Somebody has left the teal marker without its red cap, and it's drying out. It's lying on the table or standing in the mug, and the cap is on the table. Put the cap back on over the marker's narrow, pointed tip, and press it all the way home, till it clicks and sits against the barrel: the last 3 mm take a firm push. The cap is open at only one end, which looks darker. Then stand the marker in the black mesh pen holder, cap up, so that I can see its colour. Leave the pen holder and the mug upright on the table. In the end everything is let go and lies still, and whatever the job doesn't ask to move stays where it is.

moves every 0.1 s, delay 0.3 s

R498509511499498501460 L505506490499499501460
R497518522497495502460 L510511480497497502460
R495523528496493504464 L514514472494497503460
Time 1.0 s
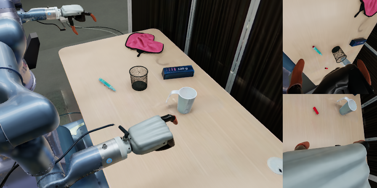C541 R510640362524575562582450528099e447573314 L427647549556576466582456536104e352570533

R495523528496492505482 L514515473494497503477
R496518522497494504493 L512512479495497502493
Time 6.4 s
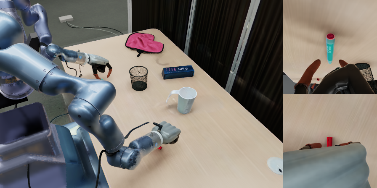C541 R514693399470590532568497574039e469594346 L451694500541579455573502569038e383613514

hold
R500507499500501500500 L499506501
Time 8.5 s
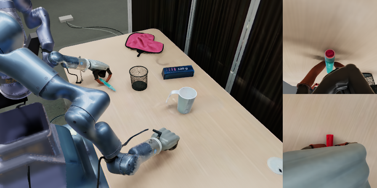C541 R514702398470590532569497572015e465603350 L451702501541580456572501569015e386616511

R500480506 L501479499
R502467516500498497490 L506469498495498498490
R502461524498496495490 L509465496490497496490
R501464529499495495490 L510472497488497495490
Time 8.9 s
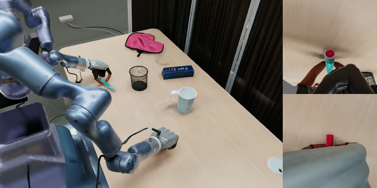C541 R513700399469590531569498573015e466600349 L451699500540580456572501569015e386615512

R502470526498495495490 L509481498489497495490
R499474525497495495490 L507485497489497496490
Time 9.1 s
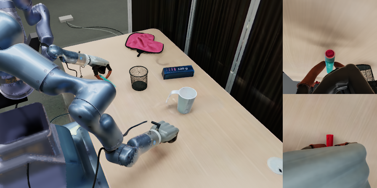C541 R513691404472592528565497576015e470592347 L453691498543575451571505570015e385611516

R500474528497495494490 L508486496489497496490
R500475528497494494490 L508488496489497496490
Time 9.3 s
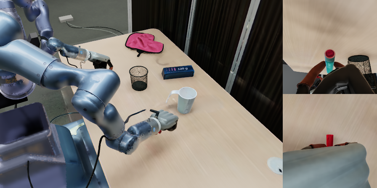C541 R513686408474593526563496578015e472587346 L454688498546571447570507571015e384609518

R499475529498494495490 L508489496488497496490
R500484518499497497490 L504493498493498497490
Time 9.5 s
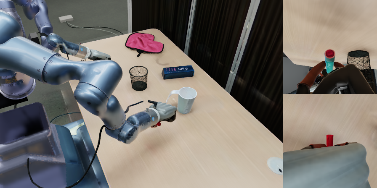C541 R513681413478595522559495580015e474582347 L456685497549565442569511572015e383607520

R499485519499497496490 L505494499493498497490
R499483523496495494490 L507493496490498496490
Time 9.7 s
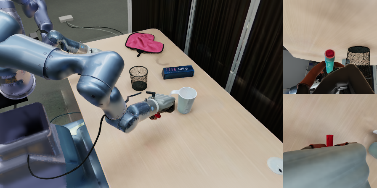C541 R513676419481597518555495583015e476579349 L458683496553559438568515572015e382606522

R498476533497493494490 L508491496489497496490
R499484520499496497490 L505494498493498498490
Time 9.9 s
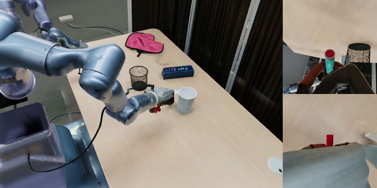C541 R513673423484597517553494585015e477576351 L459681496555554436567518572015e380605523

R498486519499496496490 L506495497493499497490
R499484524497495494490 L507494496490498496490
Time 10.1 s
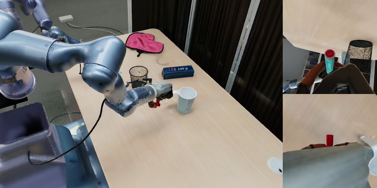C541 R513669428488598513548495587015e478573353 L460680495557548433566522572015e379604524

R497478533497493494490 L508493497489497496490
R499486520498496496490 L505495499493498498490
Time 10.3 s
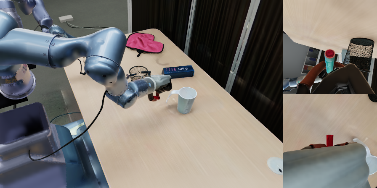C541 R513666432491599510544495589015e479570357 L462679493559541431565525571015e377603525

R498486520498496496490 L505496499493498497490
R498484525496495494490 L508495498491497496490
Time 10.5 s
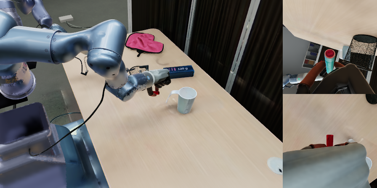C541 R512663438495600508541495591015e480568360 L463678493561536429565528571015e376602525

R497479533497493493490 L509494497490497496490
R498488519498496496490 L506496498493498497490
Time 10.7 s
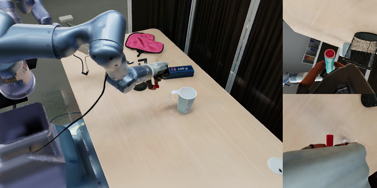C541 R512660442498600506538495593015e480565364 L464677492563531428564531570015e375602525

R498489518497495495490 L505496498493498497490
R498485524496494494490 L507495497490498496490
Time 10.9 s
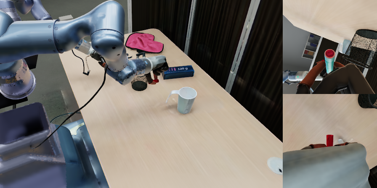C541 R512656448503600503533496594015e480562368 L466676491565524428564534569015e374602525

R497480533496492493490 L509494496489498496490e496500500
R500487520497495495490 L506497498493498498490e499500500
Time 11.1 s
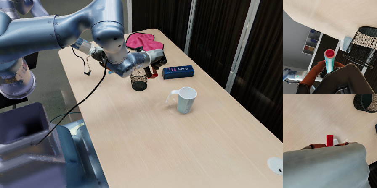C541 R511653452507600500529498596015e480559374 L467675491567517428563537568015e372603525

R498489519497495495490 L506496498493498497490
R499487525496494493490 L509494497490498496490
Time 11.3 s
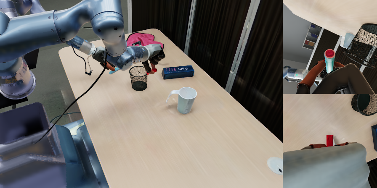C541 R511650457511599499524498597015e479557377 L469674490568511428563540566015e372603525

R497481533496492492490 L509494496489498496490
R497489520497495495490 L506496498493498497490
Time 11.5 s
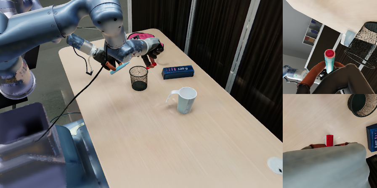C541 R510647462514599497521500598015e478554381 L470673490570506428563543565015e371603525

R497491519497495495490 L506496498493498497490
R497489525496493493490 L509494497490497496490
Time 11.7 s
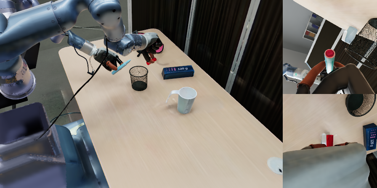C541 R510644468520598495516502599015e477552386 L472672489571499429563546562015e370604524

R495484532496492491490 L510494497489497496490
R494487530495492491490 L511493497488497496490
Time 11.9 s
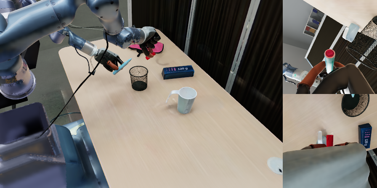C541 R510642472524597494512503599015e475550390 L473671488572494431563548561015e369605523

R494490526495493493490 L511493497489497496490
R495491522496494494490 L509493497490498496490
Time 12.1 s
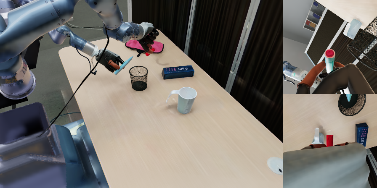C541 R509639478530595492507506600015e473548394 L475670488573486433563551559015e369606522

R496494516497495495490 L507495498492499497490
R495498513498495495490 L507493500494499497490
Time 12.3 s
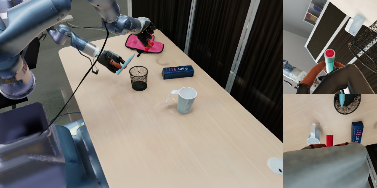C541 R508636484536593491502509600015e470547399 L477668487574479436563554556015e368608521

R495501510498496496490 L508492501495498498490
R495502508498497497490 L507492501496498498490
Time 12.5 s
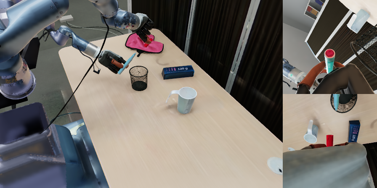C541 R507634488540591490498512599015e468547402 L479667487574473439564556553015e368609519

R497501507498497497490 L507493500497499498490
R497501506498497497490 L506494500497499499490
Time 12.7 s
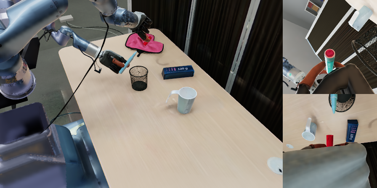C541 R506634491544589490495514599015e467547404 L481665487574468441564557551015e368610519

R496500506499498497490 L505494500497499499490
R496500507499498497490 L505494501497500499490
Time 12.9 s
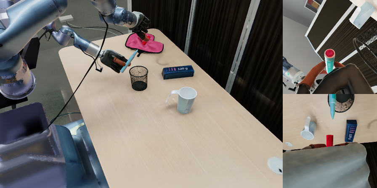C541 R505634492546588490493515599015e466547406 L482664487575466443565558550015e369610519

R497500506499498498490 L505495501497500499490
R499501503 L503497501
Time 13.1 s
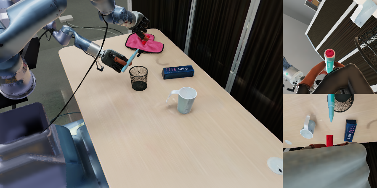C541 R504634493548587489492516598015e465547407 L483663487575465444565558549015e369610519

hold
hold
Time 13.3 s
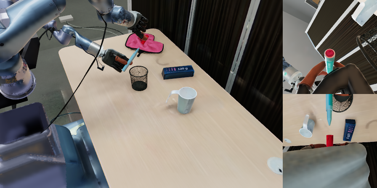C541 R504634494549587490491517598015e464547408 L484662487575463444565559548015e370610519

hold
hold
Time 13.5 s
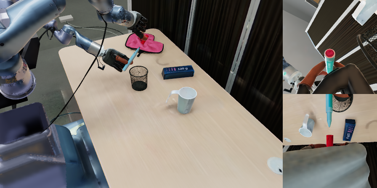C541 R504635495549586489490518598015e464547408 L484662487574463445565559548015e370610519

R499502500
R497505499
R496508497
R495509496499500501490
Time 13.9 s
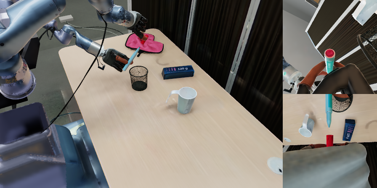C541 R504635495549586490490518598015e464548408 L484662487574463445565559548015e370610519

R495509497
R495509497
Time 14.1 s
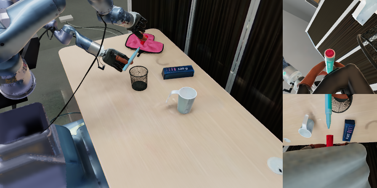C541 R503636495549586490490517598015e464548409 L484662487574462445565559548015e370610519

R493511496
R493511497
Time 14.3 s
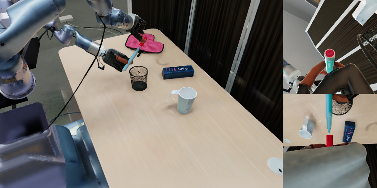C541 R502637494549587489490518598015e464548409 L484662487574462445565559548015e370610519

R493511497
R493511496
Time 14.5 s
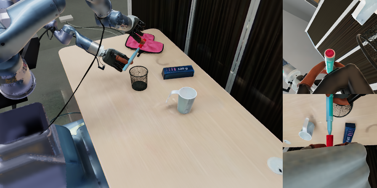C541 R501639494549587489490518598015e463549410 L484662487575463445565559548015e370610519

R493511496
R492512496499500501490
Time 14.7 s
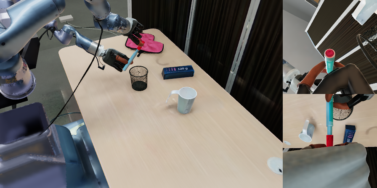C541 R499642493549587489490518598015e462550411 L484662487575462445565559548015e370610519

R494510497
R493512496
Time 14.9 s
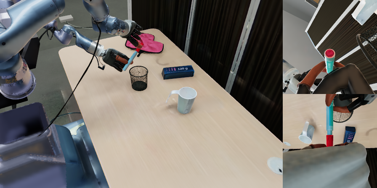C541 R498644492549587489490518598015e462550412 L484662487575463445565559548015e370610519

R492513495498500502490 L501498499
R492512494497500502490 L501497498
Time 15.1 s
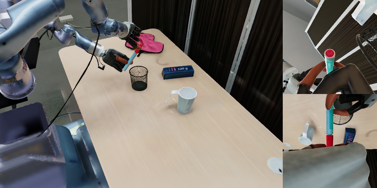C541 R497645492549587489490518598015e461551413 L484662487575463445565559548015e370610519

R491513494496500502490 L501497498
R490515493496499503490 L501497498
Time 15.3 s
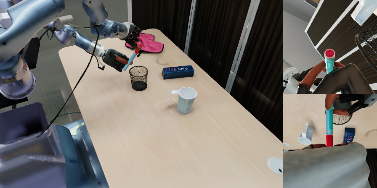C541 R497646492549586490490517598015e461552413 L484663487575463445564559548015e370610519

R489516492496499503490 L501497498
R489517491496500503490 L501497498
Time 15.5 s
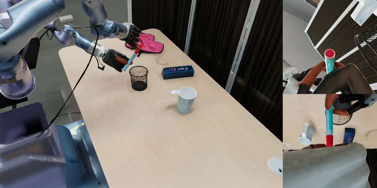C541 R497646492549586490490517598015e461552414 L484663487575463445564559548015e370610519

R489517491496500503490 L501497498
R489516491496499504490 L501497498
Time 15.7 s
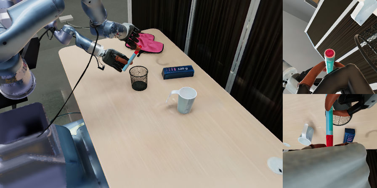C541 R496646493550586490490518598015e461552414 L484663488575463445564559548015e370610519

R489516491496499504490 L501497498
R489516491496500504490 L501497498
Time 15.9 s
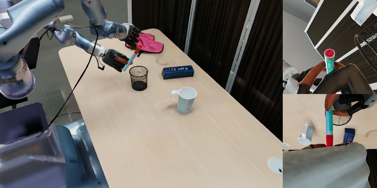C541 R496646493550586490490517598015e461552414 L484663488575463445564559548015e370610519

R489516490496500504490 L501497498
R489516491496500503490 L501497498
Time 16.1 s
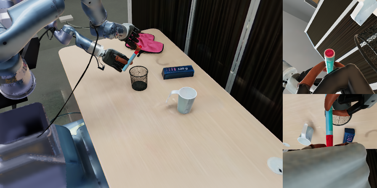C541 R496646493550586490490517598015e461553414 L484663488575463445564559548015e370610519

R488516491496500503490 L501497498
R488516491496499503490 L501497498
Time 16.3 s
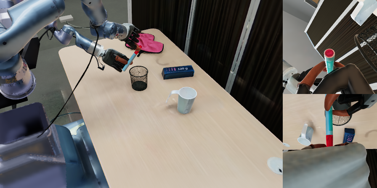C541 R496647493550586490490517598015e461553414 L484663488575463445564559548015e370610519

R488516491496499504490 L501498499
R488516491496499504490 L501498499
